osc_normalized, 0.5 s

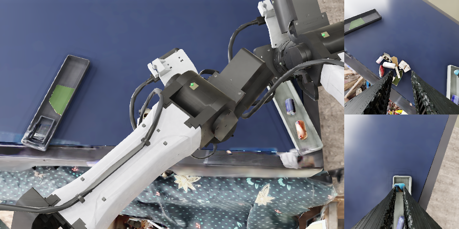R 540 -118 149, 50 16 -85, 30 -95 0, 16. L 440 43 180, 60 26 -76, 53 -84 13, 40. Camera -15 21 940, 50 5 -87, 1 -100 -5

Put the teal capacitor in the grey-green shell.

[0.003, 0.002, -0.039, -0.001, 0.004, 0.000, 0.74, -0.002, 0.003, -0.004, 0.015, -0.018, 0.069, 0.15]
